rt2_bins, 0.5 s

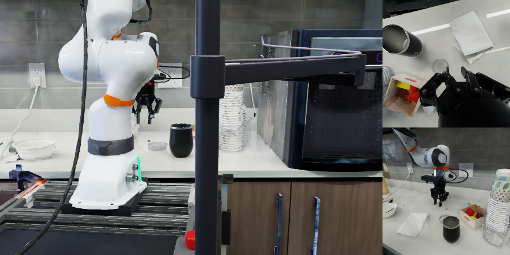R 464 13 106, -27 1 -96, 11 99 -2, 39. Camera -933 -298 374, 98 9 -20, 9 -100 0

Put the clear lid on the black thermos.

0 138 122 116 131 133 129 136
